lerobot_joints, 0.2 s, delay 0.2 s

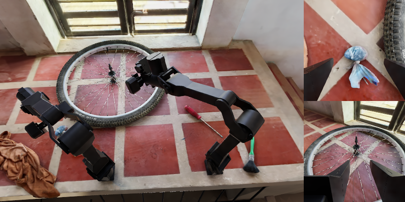R joints 41 89 66 -3 0 0, 361 88 238, 67 59 -44, 66 -75 0, 34. L joints 49 86 58 -46 1 5, 207 466 94, 20 21 -96, 69 -72 -1, 86. Camera -195 47 804, 58 -3 -81, -5 -100 0
{"right_j1.pos": 41.1, "right_j2.pos": 89.4, "right_j3.pos": 66.1, "right_j4.pos": -3.1, "right_j5.pos": -0.1, "right_j6.pos": -0.1, "right_grip.pos": 40, "left_j1.pos": 49.3, "left_j2.pos": 85.9, "left_j3.pos": 58.1, "left_j4.pos": -45.5, "left_j5.pos": 0.9, "left_j6.pos": 5.4, "left_grip.pos": 100}

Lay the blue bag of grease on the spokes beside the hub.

{"right_j1.pos": 41.1, "right_j2.pos": 89.4, "right_j3.pos": 66.1, "right_j4.pos": -3.1, "right_j5.pos": -0.1, "right_j6.pos": -0.1, "right_grip.pos": 40, "left_j1.pos": 50.7, "left_j2.pos": 84.3, "left_j3.pos": 54.5, "left_j4.pos": -43.2, "left_j5.pos": 1.1, "left_j6.pos": 4.7, "left_grip.pos": 100}
